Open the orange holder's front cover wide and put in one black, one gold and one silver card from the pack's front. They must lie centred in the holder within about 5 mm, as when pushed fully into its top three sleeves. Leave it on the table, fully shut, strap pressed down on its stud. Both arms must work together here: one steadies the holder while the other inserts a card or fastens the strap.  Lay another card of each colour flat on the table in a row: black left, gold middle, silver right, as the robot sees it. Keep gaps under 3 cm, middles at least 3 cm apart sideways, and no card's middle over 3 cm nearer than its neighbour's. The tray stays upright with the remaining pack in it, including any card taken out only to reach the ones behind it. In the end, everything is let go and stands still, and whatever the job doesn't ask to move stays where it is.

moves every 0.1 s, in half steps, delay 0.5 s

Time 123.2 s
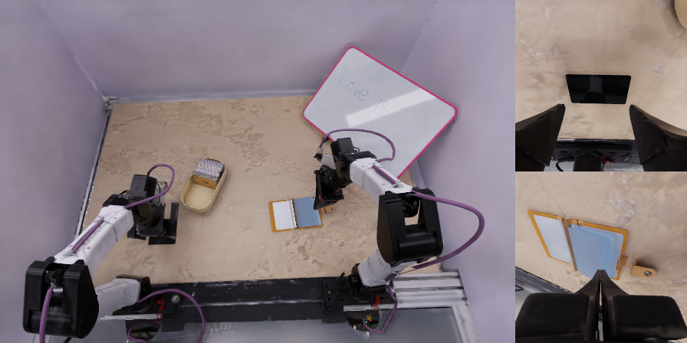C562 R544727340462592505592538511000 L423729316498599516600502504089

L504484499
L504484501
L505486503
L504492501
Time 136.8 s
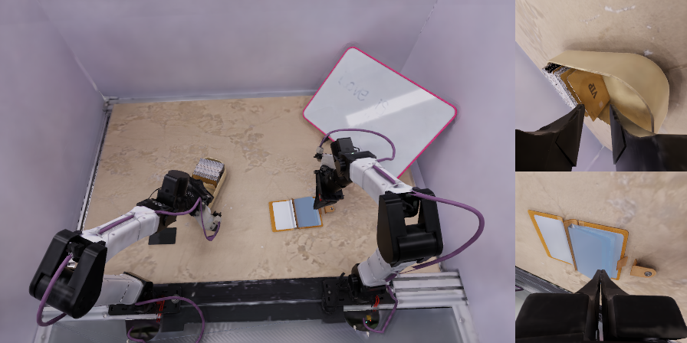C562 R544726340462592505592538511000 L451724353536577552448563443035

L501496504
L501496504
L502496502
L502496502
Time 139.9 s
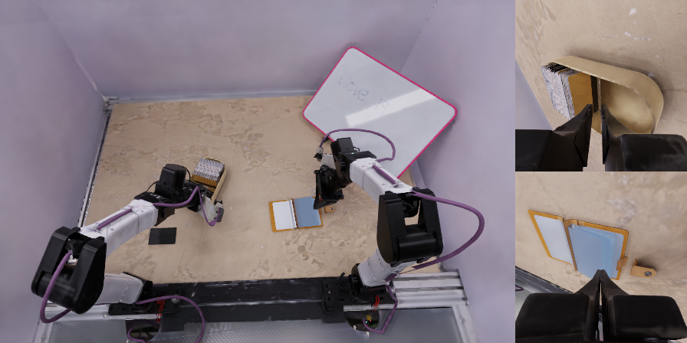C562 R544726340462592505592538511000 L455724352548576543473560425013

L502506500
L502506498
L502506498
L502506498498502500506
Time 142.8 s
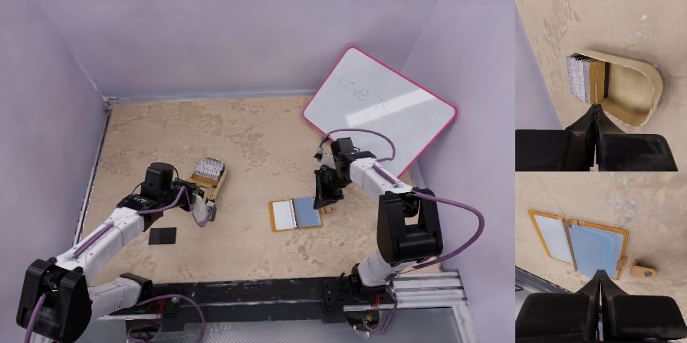C562 R544726340462592505592538511000 L452708346553568550478569431001

L495504493
L497500496
L498494498
L498492502
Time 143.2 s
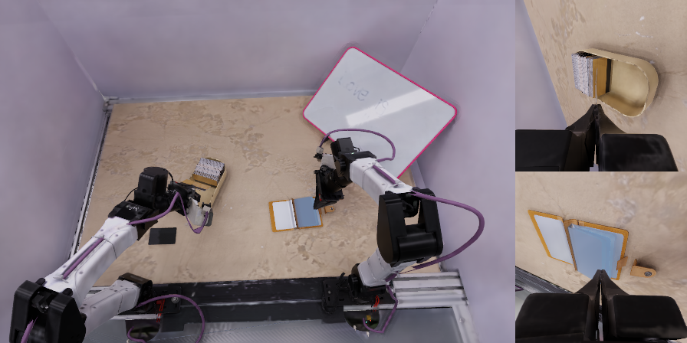C562 R544726340462592505592538511000 L452708345553569550478568430000

L496494503
L496498503
L496500503
hold
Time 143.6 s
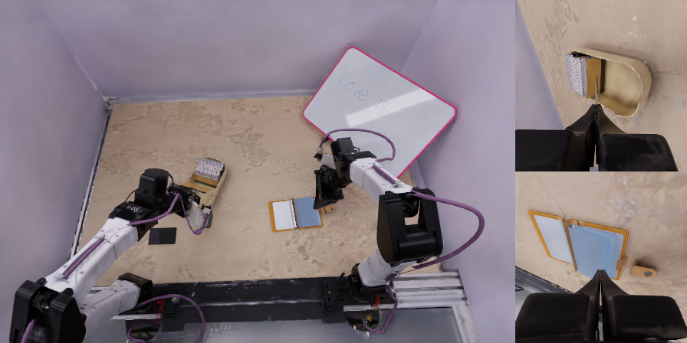C562 R544726340462592505592538511000 L451709344553570548478566429000

hold
hold
hold
hold
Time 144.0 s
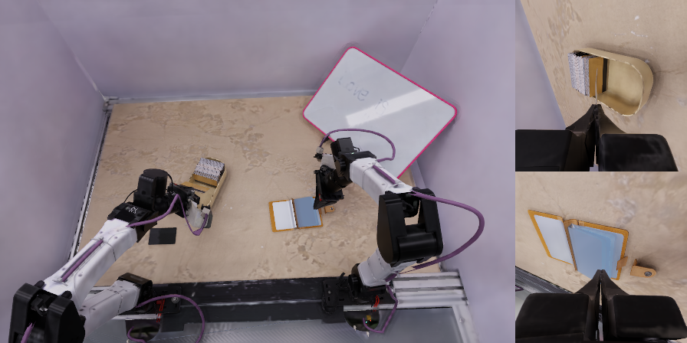C562 R544726340462592505592538511000 L451708344553569549478567429000

L506478501493492493500
L512456502483484484500
L528452500474476476500
L545452501469472471500
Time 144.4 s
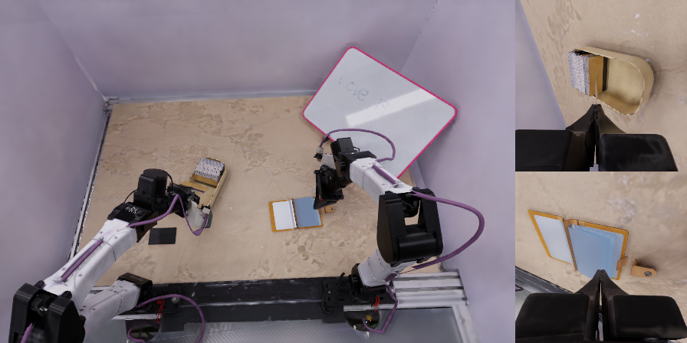C562 R544726340462592505592538511000 L451708344552570550478567429000

L556476493460470468500
L555496489454466467500
L553496490454464467500
L554488494458462464500
L556484495460462464500
L556484497460462464500
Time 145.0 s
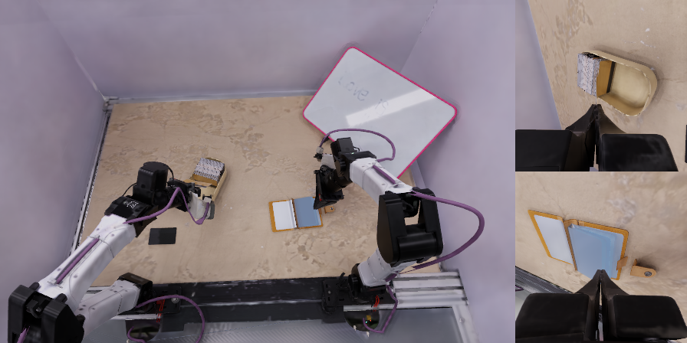C562 R544726340462592505592538511000 L454702344554569549490563423000

L559482499460462464500
L561480502460462462500
L563478504461464462500
L565478504463464459500
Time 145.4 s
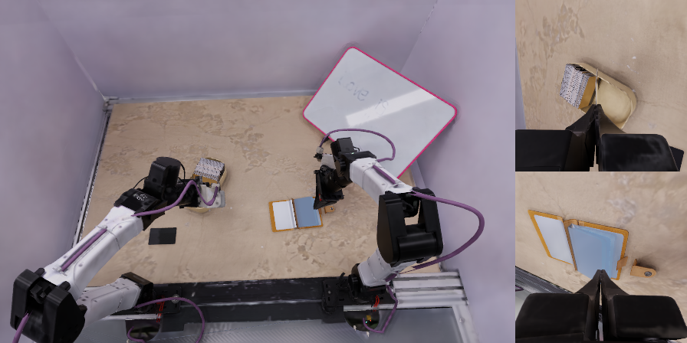C562 R544726340462592505592538511000 L462703342557570542512544411000

L569476503465466459500
L571474501465466457500
L573472503465468457500
L575472502465468455500
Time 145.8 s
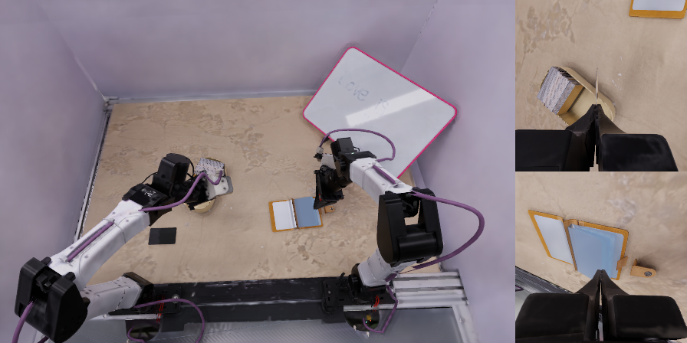C562 R544726340462592505592538511000 L467704340559571539530526408000

L576472504465468455500
L575472502466468455500
L575474500465468457500
L573478499465468457500
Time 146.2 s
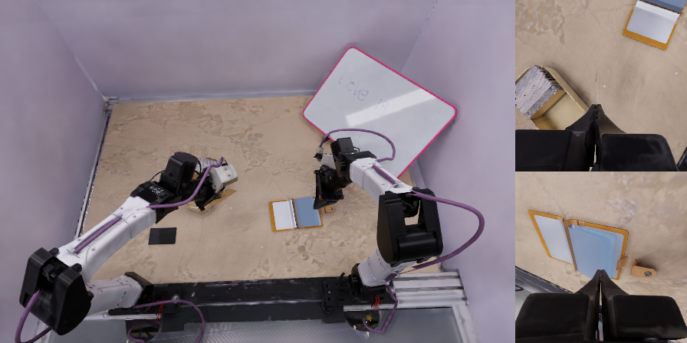C562 R544726340462592505592538511000 L473705339561570537548504413000

R496502501 L570486495463468457500
R490506502 L567492491461468458500
R488510502 L567496489461470458500
R484512503 L567498489461470460500
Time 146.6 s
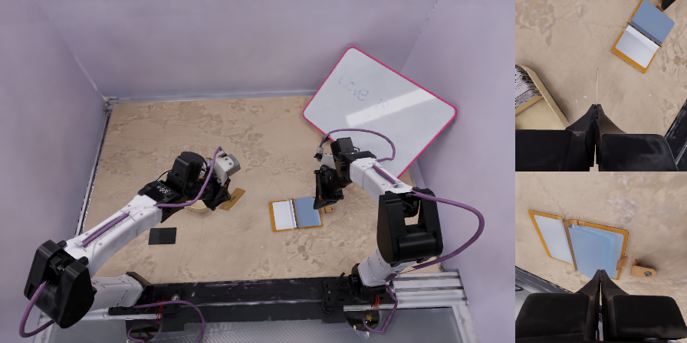C562 R544726340462592505592538511000 L480705338566566537561482423000

R488518504 L568498493461468460500
R490524504 L568500495463468459500
R494526503 L565504502463466459500
R496530501 L564508506463464459500
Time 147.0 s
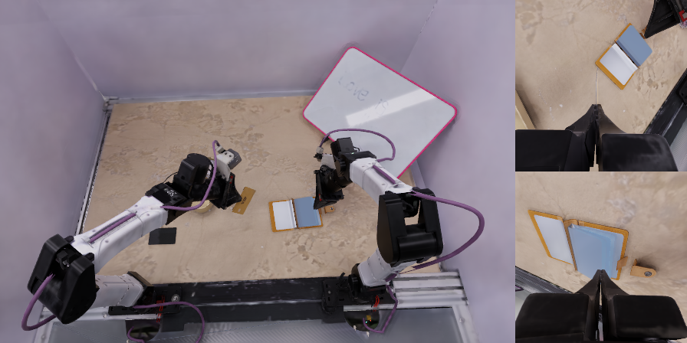C562 R544726340462592505592538511000 L488704337570561538568460439000

R497526496 L563512512465464459500
R499522492 L563512514465462459500
R497518492 L561512517467462459500
R497516492 L560510519467462459500
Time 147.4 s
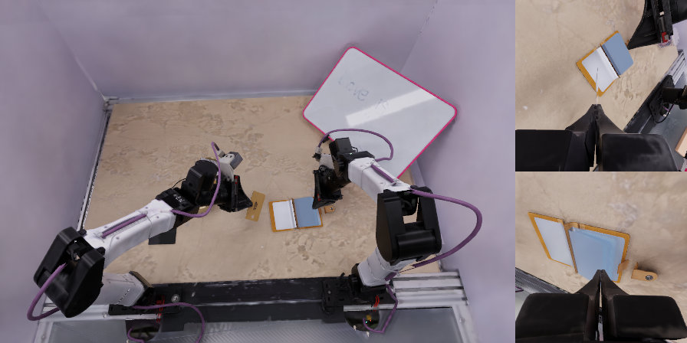C562 R543728341461592505592538512000 L496707334574556536567437461000

R497516492 L562510523476468463500
R497516492 L562510523483476468500
R499514492 L558506521492482475500
R497508494 L552500520495486479500
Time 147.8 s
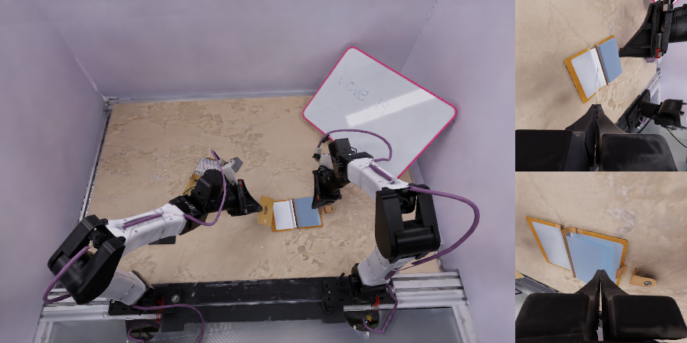C562 R543729341461592506592538512000 L503714333575554538562423485000

R497504494 L540486520501490482500
R497504494 L538482520503492483500
R497504494 L536480523506494487500
R499504494 L538486520506496489500
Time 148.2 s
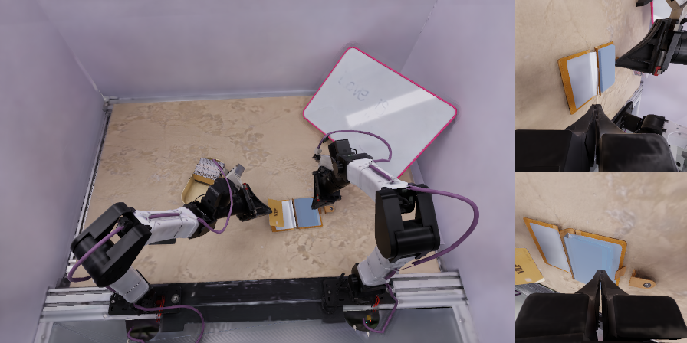C562 R543730341461592506592538511000 L509720333576551540555417502000

R499504496 L537488518506498489500
R499504496 L538486520506498489500
R499504496 L537486518506498489500
R499504496 L537482518508498489500
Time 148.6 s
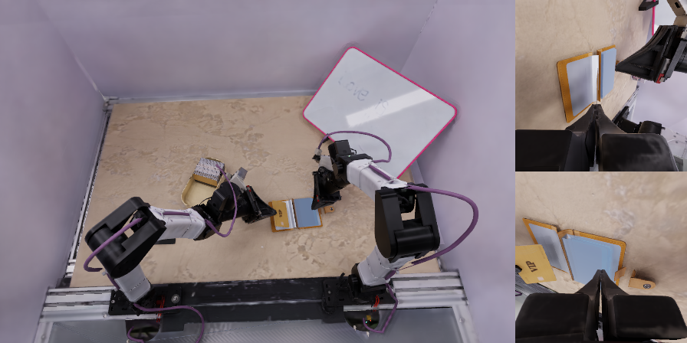C562 R543730341461592506592538510000 L512723334576550542552415507000

R499504496 L533478517508498489500
R499504496 L529476516506498489500
R499504496 L525474518506498489500
R499504496 L525474516506498489500
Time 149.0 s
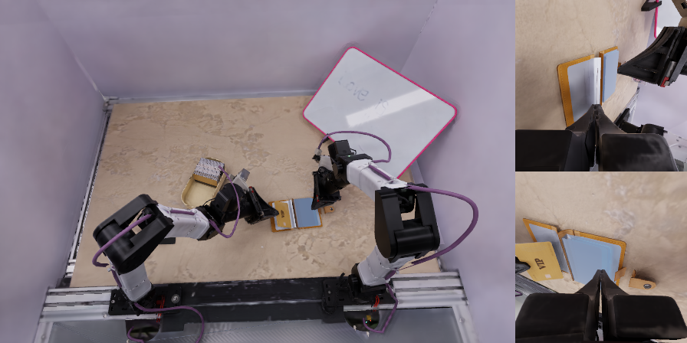C562 R543730341461592506592538510000 L514725334576550542552415508000

R499504496 L525476516507498491500
R499504496 L523476517507498491500
R499504496 L520478513505498491500
R499504496 L513486508503498493500
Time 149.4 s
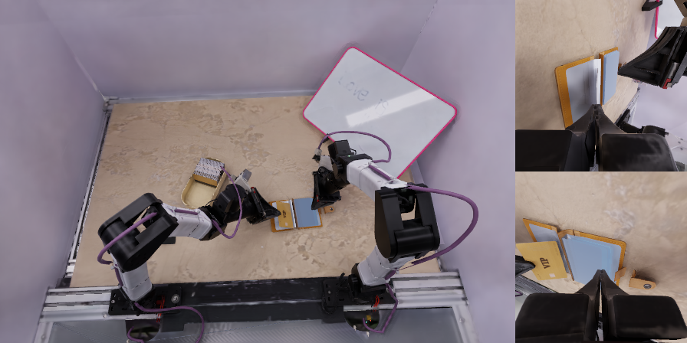C562 R543730341461592506592538510000 L515726334576550542552415507000

R499504496 L507494503
R499504496
R499504496
R499504496
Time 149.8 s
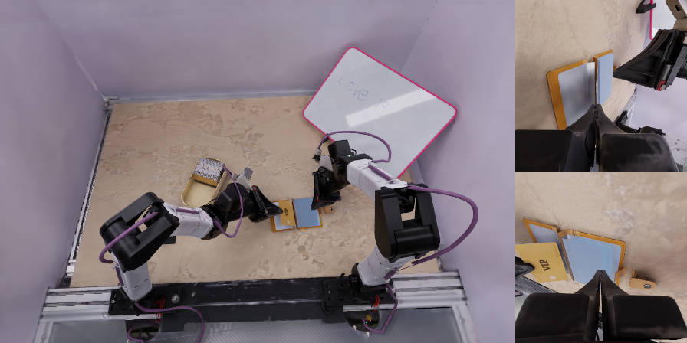C562 R543730341461592506592538510000 L517724336577547543549413506001

R499504496
R499504496 L504504497502502502500
R499504496 L507508495
R499504496 L511510494
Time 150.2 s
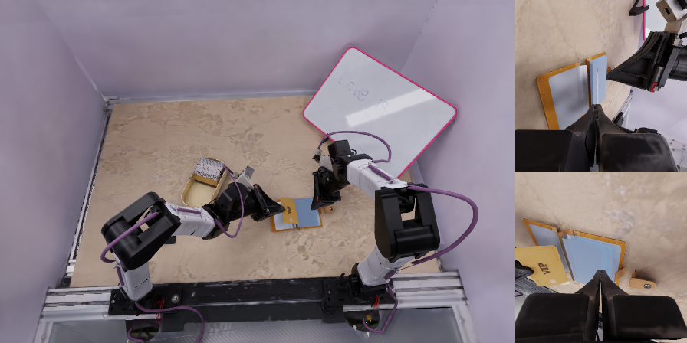C562 R543730341461592506592538510000 L519723337578545544547412506000

R499504496 L508510497
R499504496 L504510499
R499504496 L500508502
R499504496 L500508502502500502500
R499504496 L498506500
R499504496
R499504496
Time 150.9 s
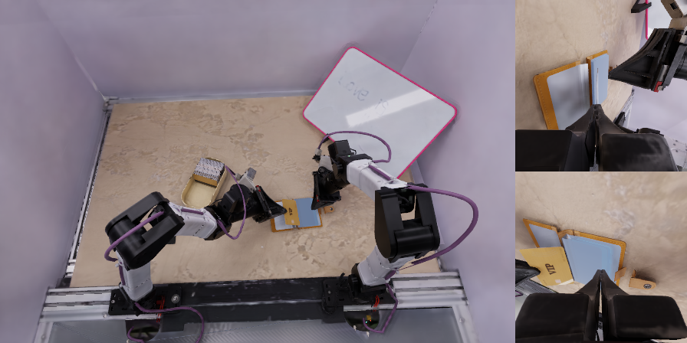C562 R543731341461592506592538510000 L520724336578545544548412505000

R499504496
R499504496
R499504496
R499504496
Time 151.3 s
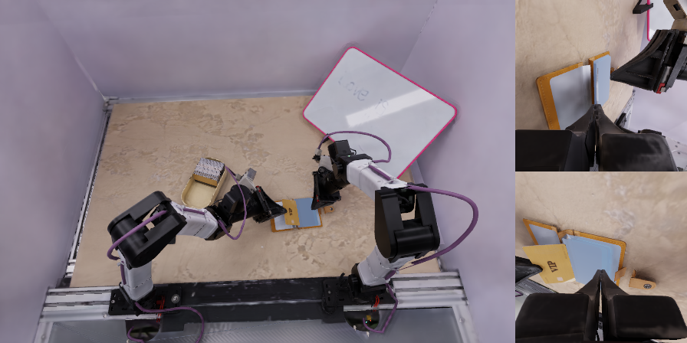C562 R543731341461592506592538510000 L520725336578545544548412505000

R499504496
R499504496 L498504498
R499504496 L496508499
R499504496 L496512499
R499504496 L496516499
R499504496 L493516497
R499504496 L493516497
R499504496 L493516495
R501504496 L491516495
R501504496 L491516495
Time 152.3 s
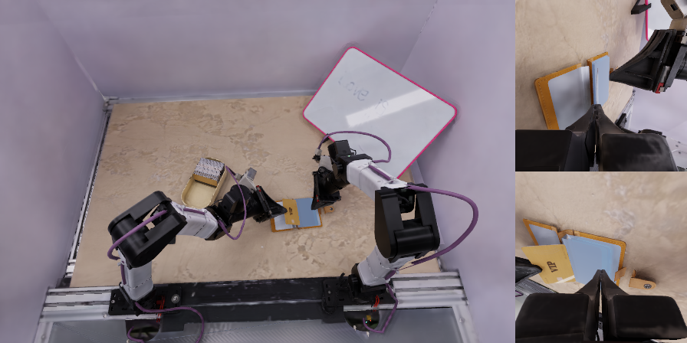C562 R543731341461592506592538510000 L520725336578544544548412504000

R499504496 L491516495
R499504496 L491516495
R499504496 L491516495
R499504496 L491516495
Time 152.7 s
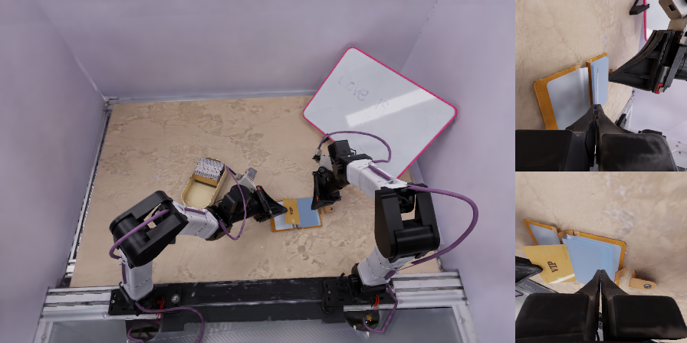C562 R543731341461592506592538510000 L521725337578543545547412503000

R501504496 L491516495
R501504496 L493516495
R501504496 L493514495
R501504496 L495514495
R501504496 L493514497
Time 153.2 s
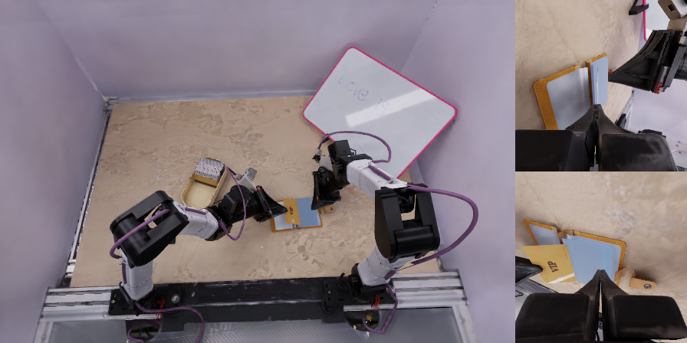C562 R543731341461592506592538510000 L521725337578543545547412503000

R501504496 L495512497
R501504496 L495512497
R501504496 L495512495
R501504496 L495512495
R501504496 L495512497
R501504496 L495512497
R501504496 L495506497
R501504496 L493502495
R501504496 L495500497
R501504496 L495500497
R501504496 L495498497
R501504496 L495498497
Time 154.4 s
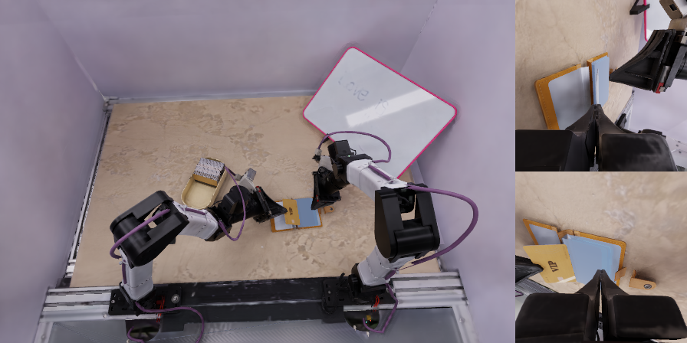C562 R543731341461592506592538510000 L520726336578543545547412504000

R501504496 L495498497
R501504496 L495498497
R501504496 L495498497
R501504496 L497498496
R501504496
R501504496
R501504496 L502494502
R501504496 L503492504
R501504496 L503490506
R501504496 L502488510
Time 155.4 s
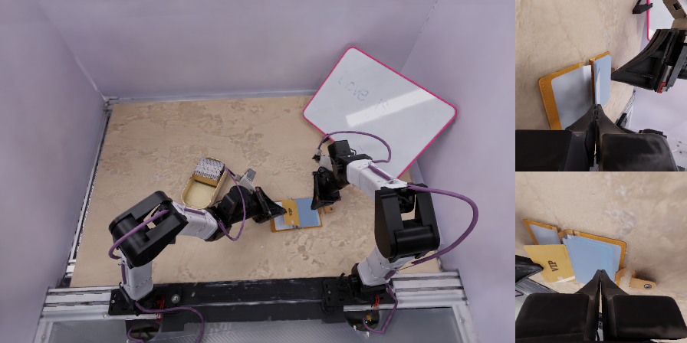C562 R543731341461592506592538510000 L520726336578545544548412505001

R501504496 L503488508
R501504496 L503488508
R501504496 L505490507
R501504496 L506488509
R501504496 L506488509
R501504496 L506488509
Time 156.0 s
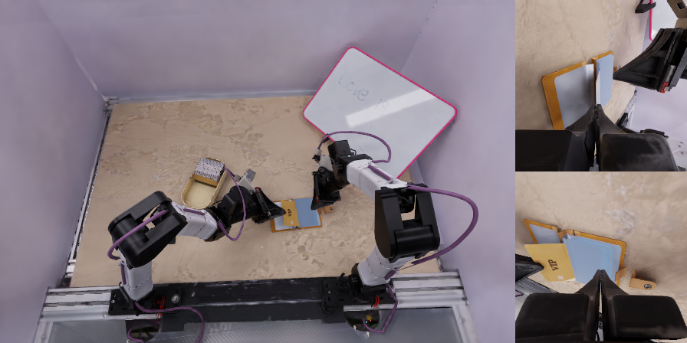C562 R543731341461592506592538510000 L519727336577546544549413505001

R501504496 L506488509
R501504496 L505490507
R501504496 L505492507
R501504496 L505492507
R501504496 L503492506
R501504496 L503492506
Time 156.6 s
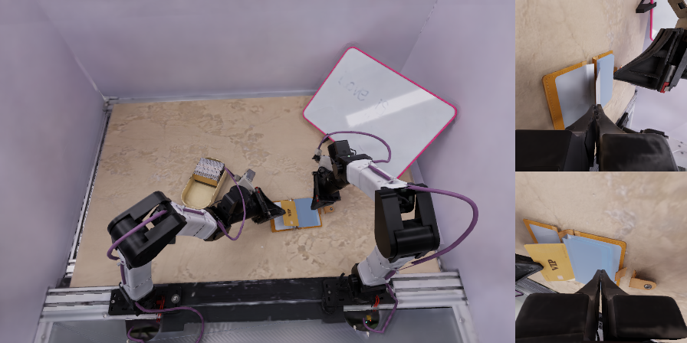C562 R543731341461592506592538510000 L519727336577546544549413505001

R501504496 L505492505
R501504496 L505492503
R501504496 L505492503
R501504496 L505492503
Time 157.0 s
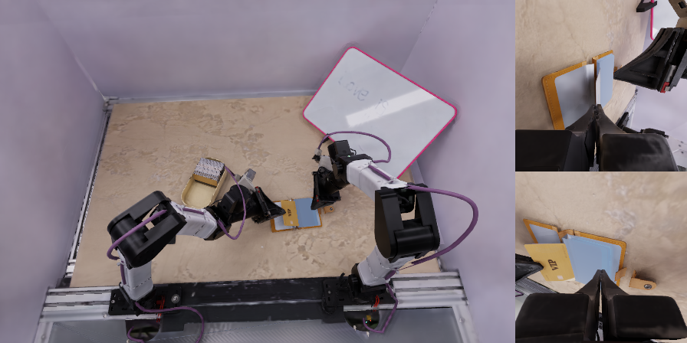C562 R543731341461592506592538510000 L519727336577547543549413505001

R501504496 L505492503
R501504496 L505492503
R501504496 L503492504
R501504496 L505492503
R501504496 L503494504
R501504496 L503494504
R501504496 L503494504
R501504496 L503494504
R501504496 L503494504
R501504496 L503498504502500498514
R501504496 L503502504502500498506
R501504496 L503506504
R501504496 L503508504
R501504496 L503508506
R501504496 L503508506
R501504496 L501510504
R501504496 L499514504
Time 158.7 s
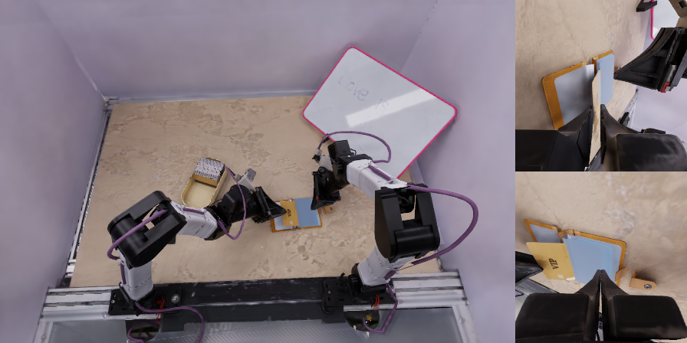C562 R543730341461592506592538510000 L519727336577547543550413504007

R501504496 L505510503
R501504496 L512510502
R501504496 L519508503
R501504496 L525506502
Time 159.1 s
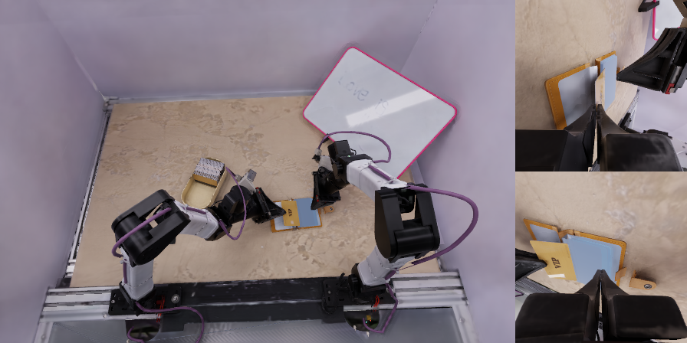C562 R543730341461592506592538510000 L519728336578546543549413504003

R501504496 L516506501
R501504496 L516506497
R501504496 L518506497
R501504496 L520506497
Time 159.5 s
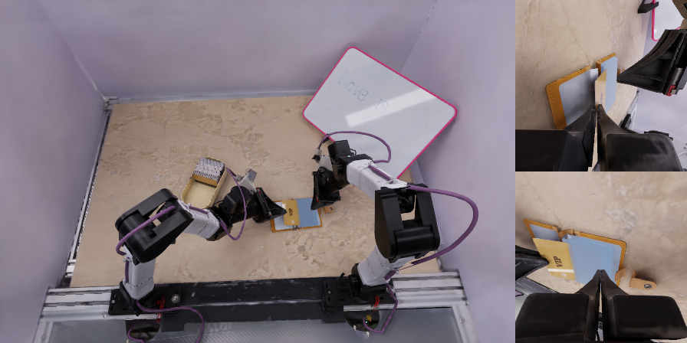C562 R543730341461592506592538510000 L520729337578545544548413503004

R501504496 L522506499
R501504496 L522506499
R501504496 L520506497
R501504496 L515506496
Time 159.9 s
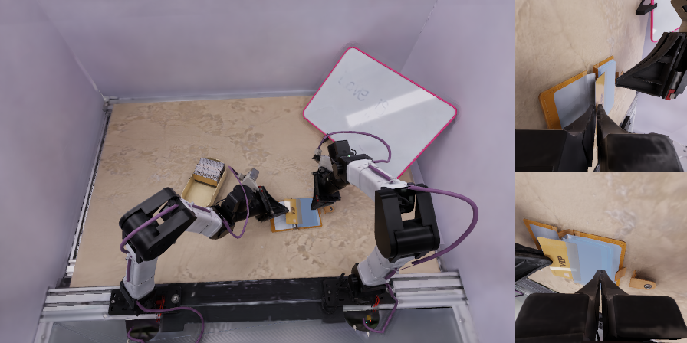C562 R543730341461592506592538510000 L522729338578544544548412503004

R501504496 L509506494
R501504496 L507506495
R501504496 L507506495
R501504496 L507506495
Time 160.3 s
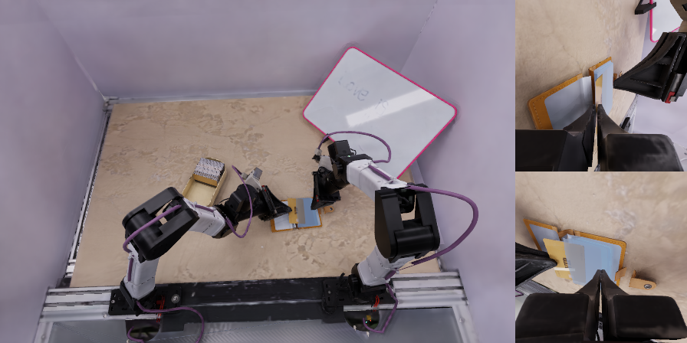C562 R543730341461592506592538510000 L524729338578544544548412502004

R501504496 L505506495
R501504496 L503506495
R501504496 L501504496
R501504496 L499504496
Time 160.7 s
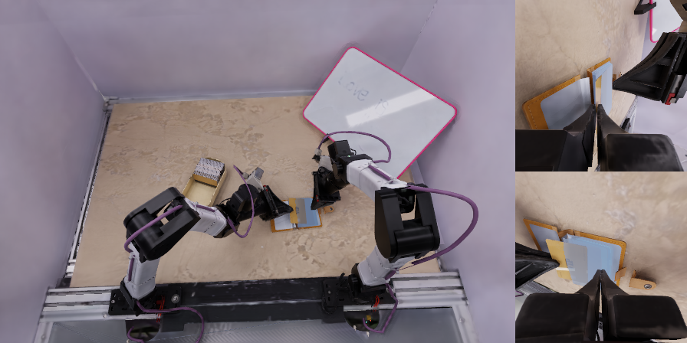C562 R543730341461592506592538510000 L525729339578544544548413502004

R501504496 L499504496
R501504496 L497504496
R501504496 L499504496
R501504496 L499504496
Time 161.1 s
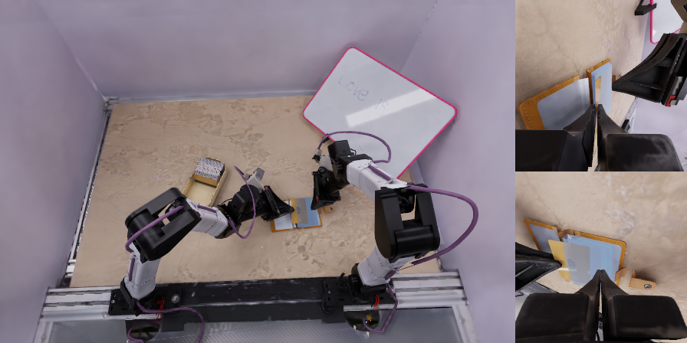C562 R543730341461592506592538510000 L526729339578544545548412503004

R501504496 L499504496
R501504496 L497504496
R501504496 L499502496
R501504496 L499502496
R501504496 L499504496
R501504496 L499502496
R501504496 L498504498
R501504496 L498502498
R501504496
R501504496
R501504496
R501504496
R501504496 L496502499500500500509
R501504496 L494502499500500500509
R501504496 L494502499502500500507
R501504496 L494496501
R501504496 L490492502
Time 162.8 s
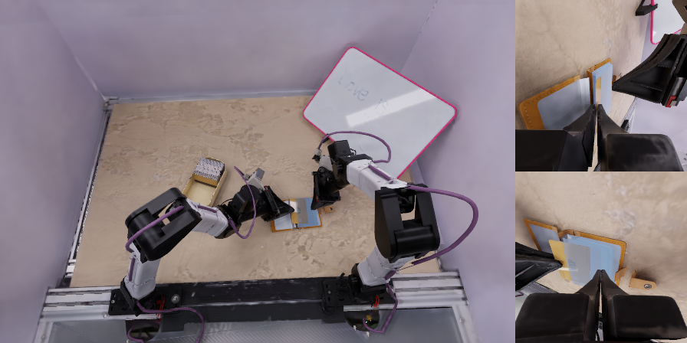C562 R543731341461592506592538510000 L526730338578545545548412504004

R501504496 L484488503
R501504496 L480484503505500495500
R501504496 L474484504
R501504496 L476466500
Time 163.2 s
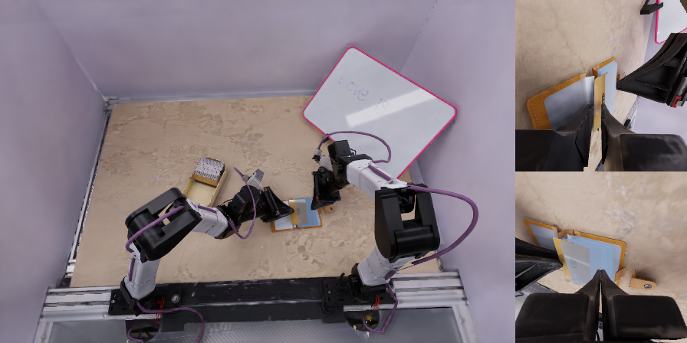C562 R543731341461592506592538510000 L525731338577547544550413505012

R501504496 L476446502
R501504496 L481448505539520518528
R501504496 L489448510576540534528
R501504496 L496454513607558550519
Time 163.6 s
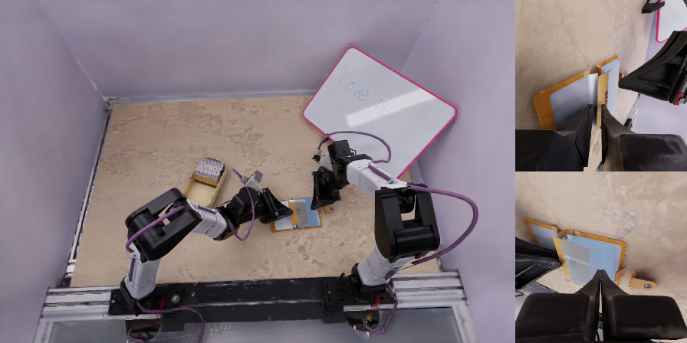C562 R543731341461592506592538510000 L524732337577546544549413505012

R501504496 L496470515623566561500
R501504496 L499472518632570566500
R501504496 L499472520638570567500
R501504496 L496470525640570567500
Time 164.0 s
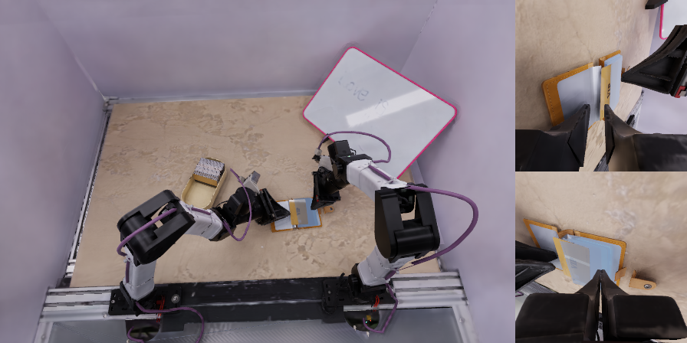C562 R542731341461592506592538510000 L521729335577547543555416494039

R501504496 L497468531642570567500
R501504496 L500462528602560545500
R501504496 L508456525560552521500
R501504496 L515452518523544502500
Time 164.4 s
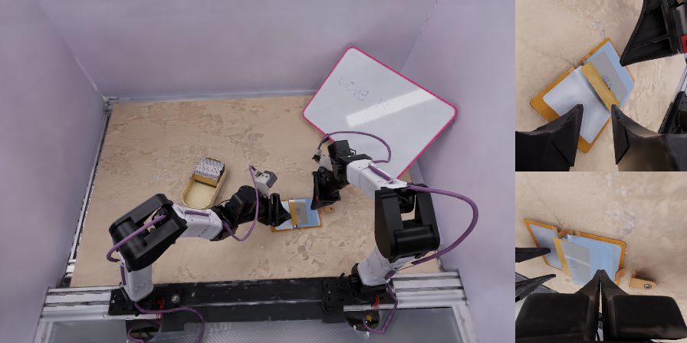C562 R542731341461592506592538510000 L521729334578548540562446443039

R501504496 L520456509503544495500
R501504496 L519458505493544491500
R501504496 L524460498486544490500
R501504496 L523474494490534489500
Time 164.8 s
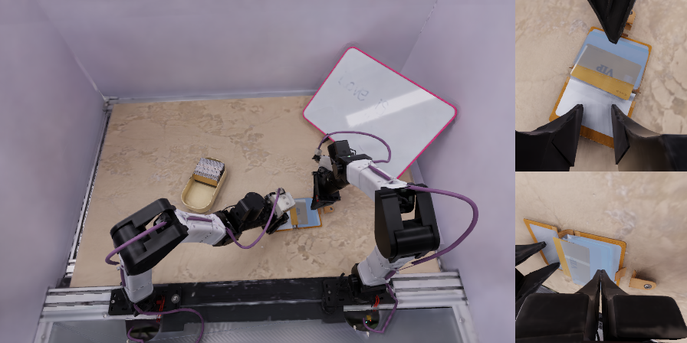C562 R542731341461592506592538510000 L520731333577550538543503410039

R501504496 L517492493493524493500
R501504496 L511506494497516494500
R501504496 L512504502501510494500
R501504496 L514490510503506491500
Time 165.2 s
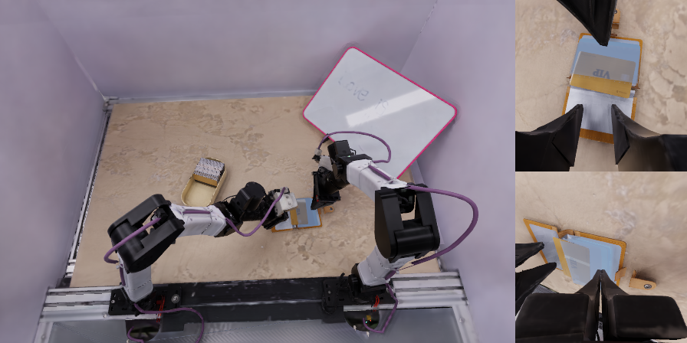C562 R542731341461592506592538510000 L522729334582552524525505403039

R501504496 L514480514504504489500
R501504496 L521480515504504489500
R501504496 L529480516504504489500
R501504496 L533480517504504489500
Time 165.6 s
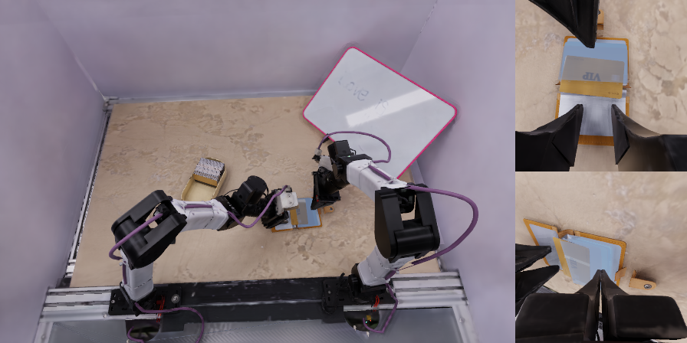C562 R542731341461592506592538510000 L523731332583554512515499401039

R501504496 L535480517505502491500
R503504495 L529480514505502491500
R501504496 L528480512503502491500
R501504496 L530480509503502493500
R501504496 L530480509503502493500
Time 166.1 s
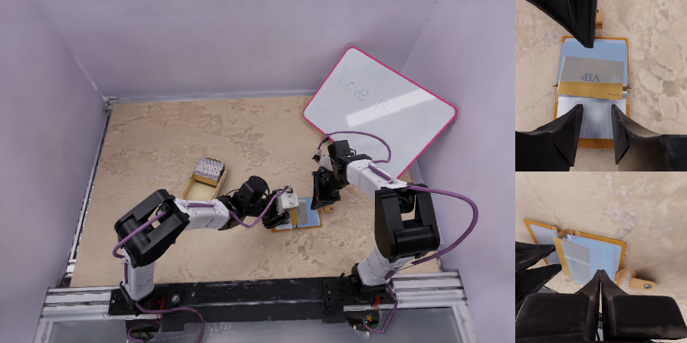C562 R542731341461592506592538510000 L524731333584553512514499401039

R501504496 L532482507503502493500
R501504496 L530482507503500493500
R503504495 L528482510503500493500
R503504495 L522482511503498493500
